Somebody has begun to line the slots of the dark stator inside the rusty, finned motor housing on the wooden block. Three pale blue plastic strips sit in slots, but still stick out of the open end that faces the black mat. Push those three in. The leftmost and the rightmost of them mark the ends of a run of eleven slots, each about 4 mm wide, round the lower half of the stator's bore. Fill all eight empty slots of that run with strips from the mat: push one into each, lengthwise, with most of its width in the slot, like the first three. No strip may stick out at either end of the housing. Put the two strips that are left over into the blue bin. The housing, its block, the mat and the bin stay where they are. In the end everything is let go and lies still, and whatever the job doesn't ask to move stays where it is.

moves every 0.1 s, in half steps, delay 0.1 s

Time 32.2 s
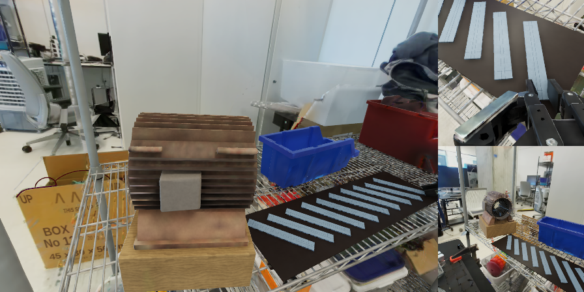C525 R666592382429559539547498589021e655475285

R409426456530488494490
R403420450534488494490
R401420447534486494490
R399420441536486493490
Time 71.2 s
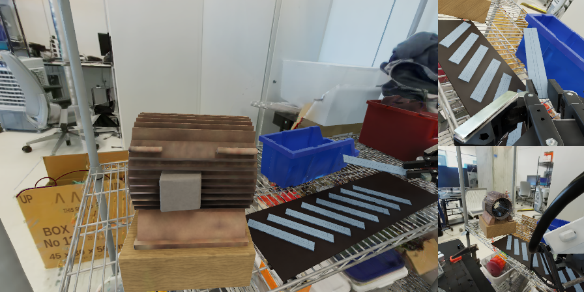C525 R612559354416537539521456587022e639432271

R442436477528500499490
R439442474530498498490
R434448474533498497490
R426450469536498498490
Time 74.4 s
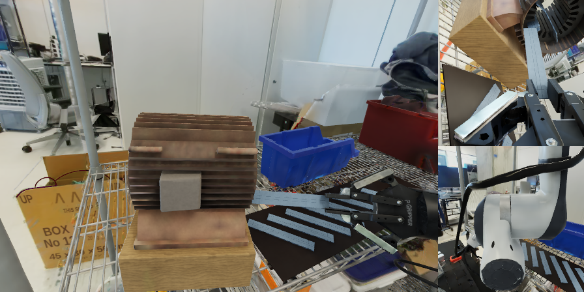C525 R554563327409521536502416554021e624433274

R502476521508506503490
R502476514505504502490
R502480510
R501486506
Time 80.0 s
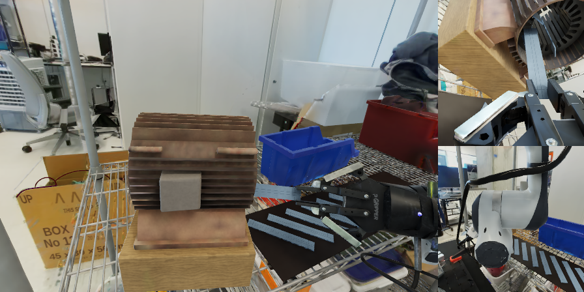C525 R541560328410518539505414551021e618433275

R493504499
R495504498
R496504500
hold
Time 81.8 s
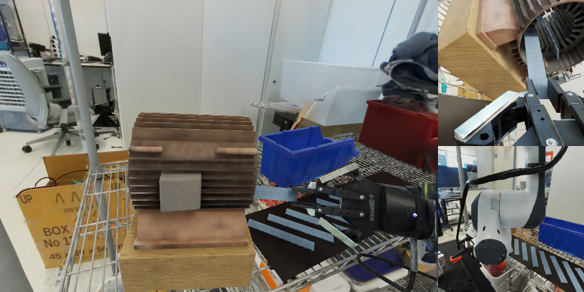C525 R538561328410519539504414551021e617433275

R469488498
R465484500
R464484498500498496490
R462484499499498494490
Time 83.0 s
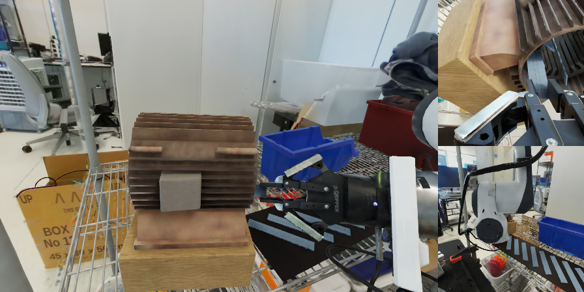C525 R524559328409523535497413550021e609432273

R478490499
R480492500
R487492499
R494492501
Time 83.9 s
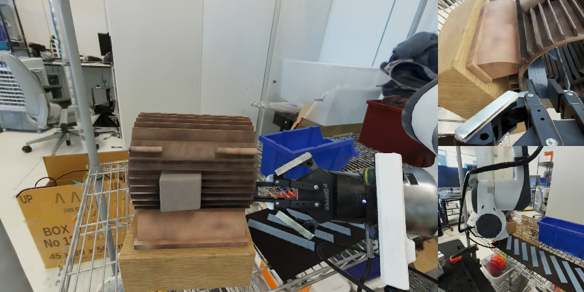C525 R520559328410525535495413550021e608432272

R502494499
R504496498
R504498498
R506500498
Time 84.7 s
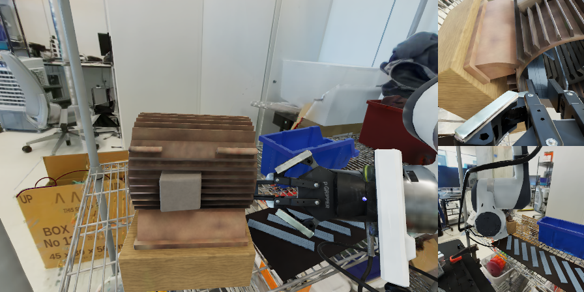C525 R521558328410525535496414550021e608431272

hold
R499498498500498500514
R499498498500498500514
R499498498500498500514
R499500498500498500507
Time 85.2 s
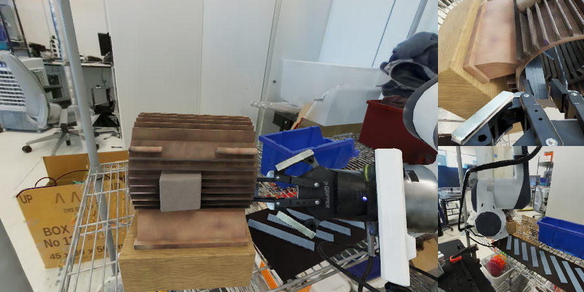C525 R521558328410525536496414550032e608431272

hold
hold
hold
hold
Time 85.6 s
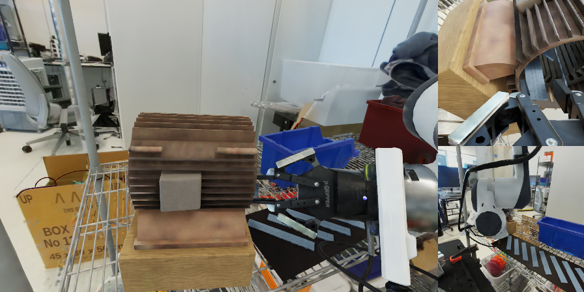C525 R521558328410525535496414550036e608431272

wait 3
R509502505
R517504508
R526508515
R530510520
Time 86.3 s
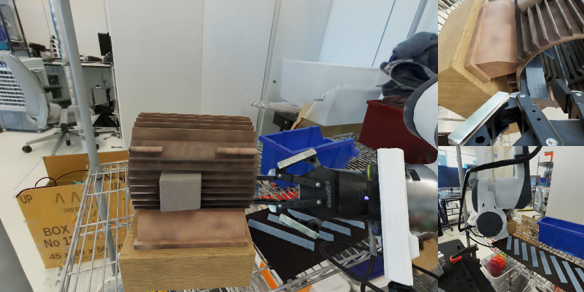C525 R522558328410525534495414550036e608431272

R530510524
R527510528
R519504524
R511500521
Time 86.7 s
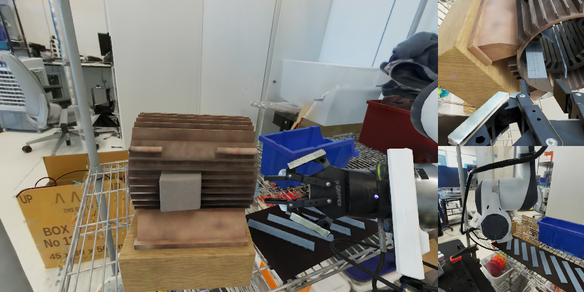C525 R527560330410527535494414551036e610431272

R500498515502500504479
R495496513502500504479
R478498509501500502483
R464498507501500502493
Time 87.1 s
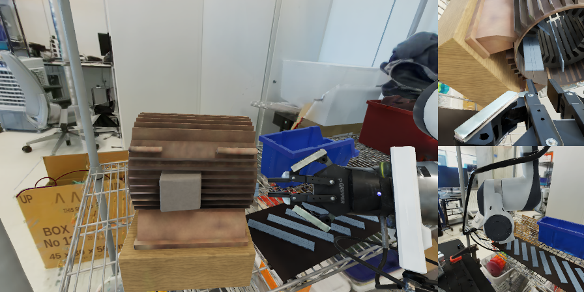C525 R529559332410526535494414551018e611431272

R450498504
R441500504
R437504505
R438510507
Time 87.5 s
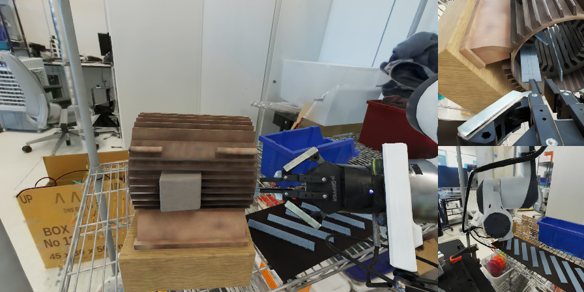C525 R524558331409525534495414550015e609431272

R439512509
R439516509
R455518511
R468518512
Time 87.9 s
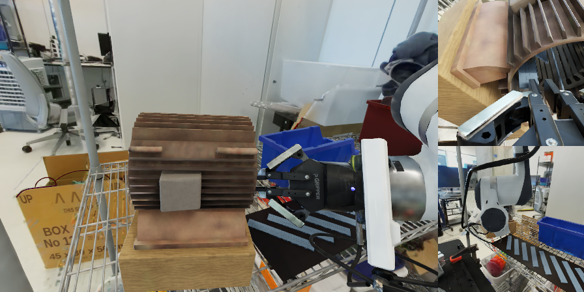C525 R517557330409525533495414551015e606431272

R481520512
R487518514
R512516512
R535512511
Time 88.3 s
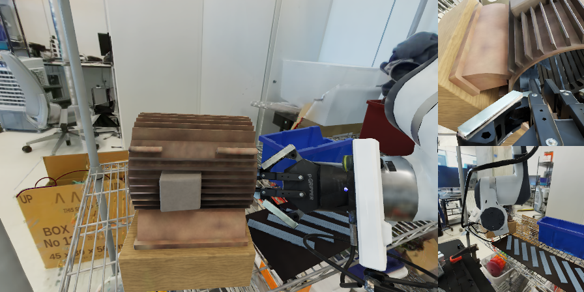C525 R515557330409525533495414551015e605432272

R563510514498506501521
R587508515494506502521
R599504512491506504518
R600502514486506508508
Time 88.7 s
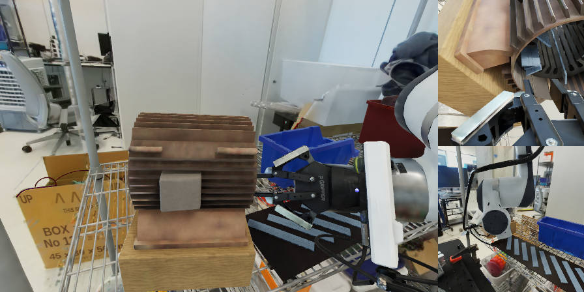C525 R523559333410527535495415552032e608432273

R597498517482508510500
R593498519481508510500
R566494513484506509500
R566494511482506510500
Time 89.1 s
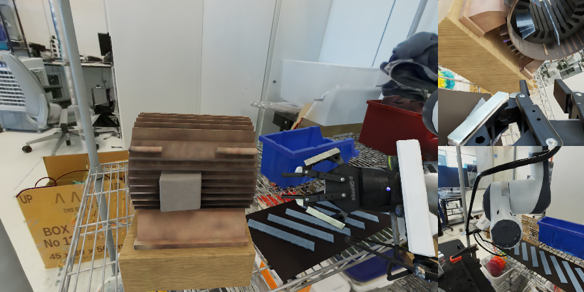C525 R538562337412528538500420560036e614432274

R568498512480506509500
R579500516478506509500
R565496514484506509500
R569498518484506509500
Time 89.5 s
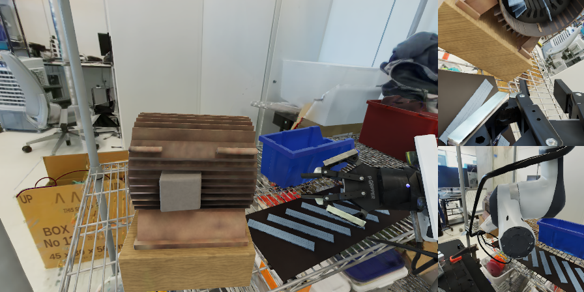C525 R549563340412529538504426567036e618432274

R570500522482506510500
R578504525479508511500
R562502523482506510500
R565506524482506510500
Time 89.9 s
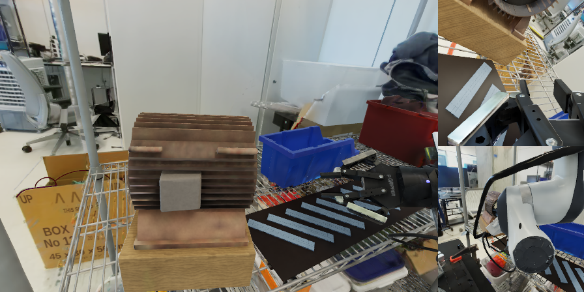C525 R559564342413531539509432573036e622432274

R567510526482506510500
R575516529479508511500
R560514524483506512500
R564518527483506512500
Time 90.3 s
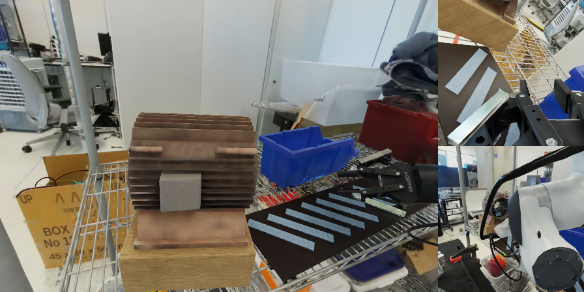C525 R572565346415532541515440579036e626433274

R568522527481506510500
R576526531479506511500
R561520526482504510500
R564522527483506512500
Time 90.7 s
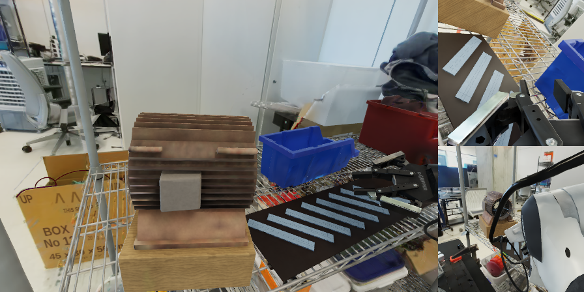C525 R583567350415534541520448583036e630435275

R566524528481506512500
R575528529479506511500
R560524524484504509500
R564526527482506510500
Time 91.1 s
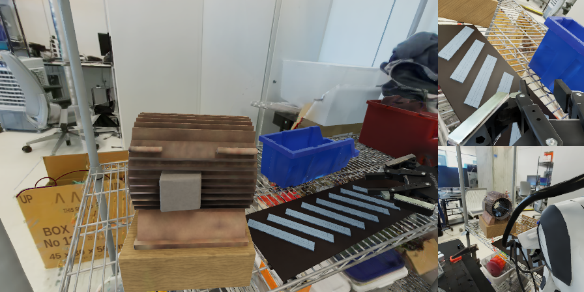C525 R594569354416535542525457587036e634438277

R566528526481506512500
R575530529479506511500
R560526524483504512500
R566528526483504512500
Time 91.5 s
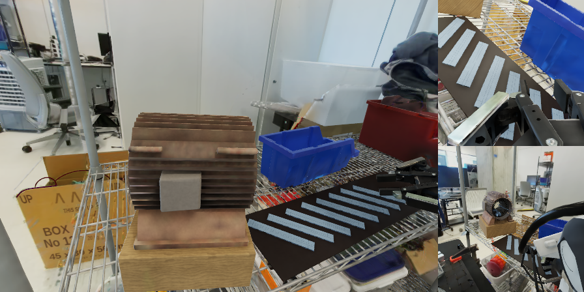C525 R605572357417537543531466589036e637441278

R566532526481504510500
R575536529479506511500
R560530524484504509500
R563532525483504512500
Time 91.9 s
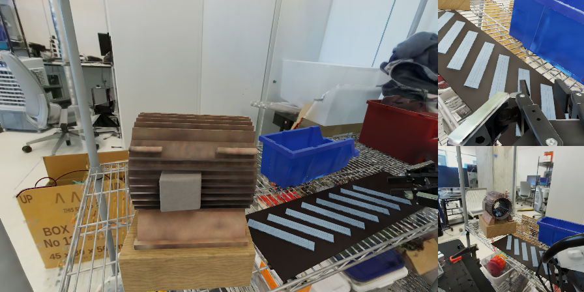C525 R616575361418538543536475590036e641445280

R566534526481504510500
R575538529479504511500
R560532524484504509500
R562536523483504512500
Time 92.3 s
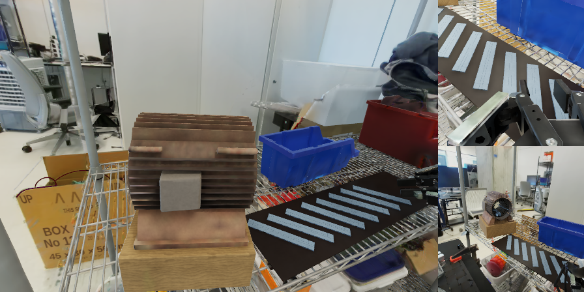C525 R627578365419540543540485590036e645451282

R561538522483504512500
R562538523481502510500
R546532517486500508500
R537536515489500509500
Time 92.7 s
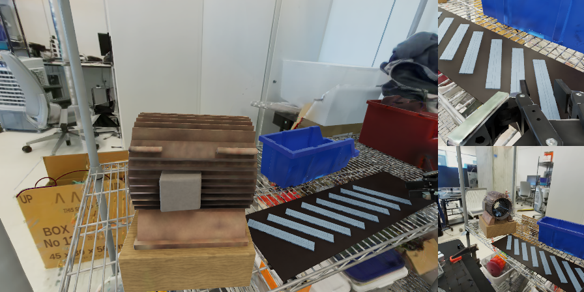C525 R637582368420541543544493589036e649456283

R526538511491500508500
R521538508492498508500
R515532504494498507500
R508532503496496506500
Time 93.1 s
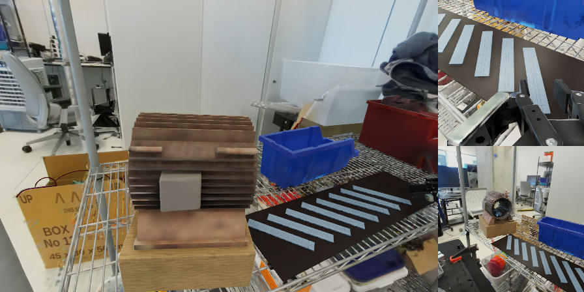C525 R641585370420542543546498589036e651461284

R502530499498496505500
R499530498498496505500
R497530497498496505500
R497530497498496505500
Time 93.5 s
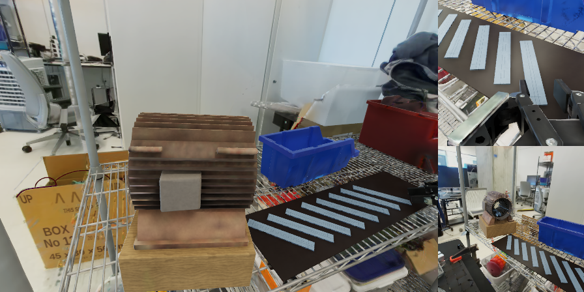C525 R643589371420542543547499588036e652465285

R497528497500496504500
R497524497500496504500
R497518497
R497512497
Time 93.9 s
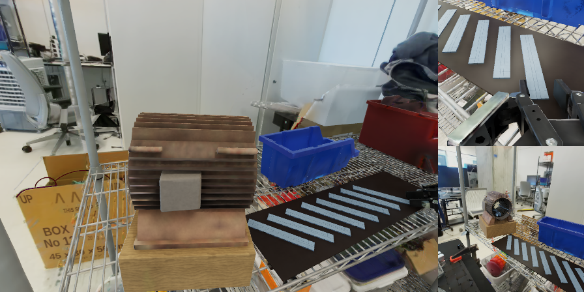C525 R643592371420542542546500589036e652467285

R496508495
R496506495
R496508495
R498506496
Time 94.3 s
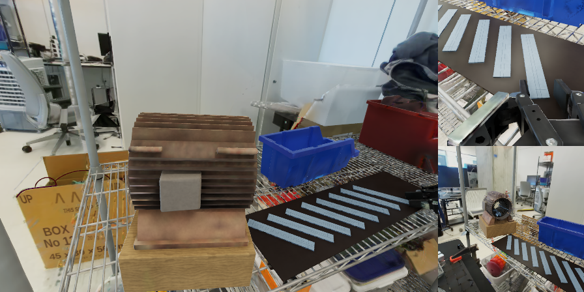C525 R643592371419541542546500589036e652468285

R498506496
R498506496
R498506496
R498506496
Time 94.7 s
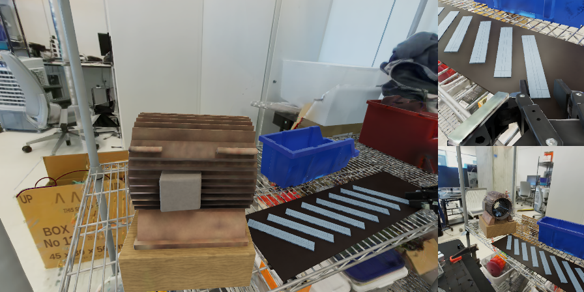C525 R643592371418540541545500589036e653470285

R499506498
R499506498
R499506498
R499506498
R499506498
R499506498499500498464
R499506498499500498464
R500506500499500498468
R501506502499502498478
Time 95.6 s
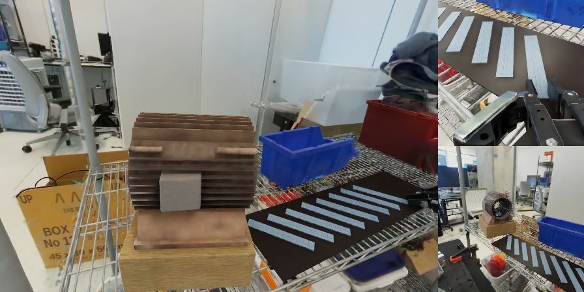C525 R642592370418540541544501590022e653469285

R501506502499502498478
R501506502499502498478
R501506502
R501506502
R501506502
R501506502
R501506502
R501506502
R501506502
R501506502
R497484499503500497490
R492464497505500496490
R471446488518496492490
R452428479531492487490
R431416471544488486490
R423408468550488485490
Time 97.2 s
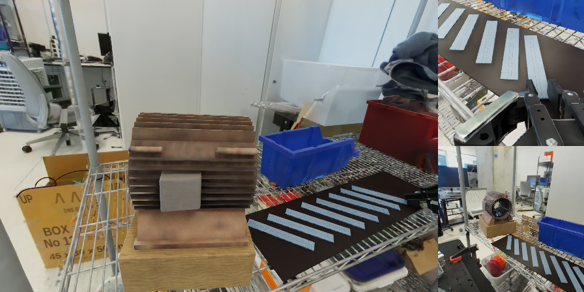C525 R639591369418540540541493591021e652466285

R420406467553490486490
R422408464555490485490
R423410461555490485490
R423412463555490485490
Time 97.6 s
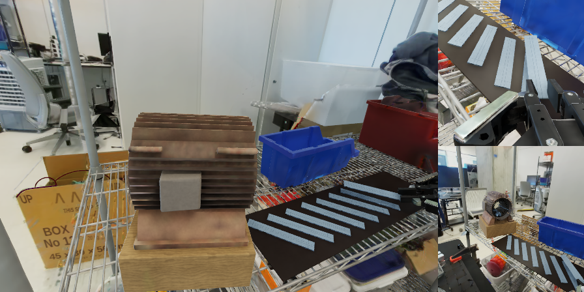C525 R628584365417536542532469590021e649458283

R424414465555490485490
R426414464556492485490
R427416466556492485490
R427416466556492485490
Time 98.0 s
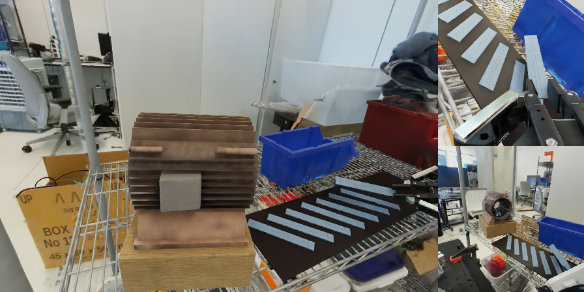C525 R617578360416531544522446581021e646451281

R427416466556490485490
R428416468556490485490
R428418468556490485490
R428418468556492485490
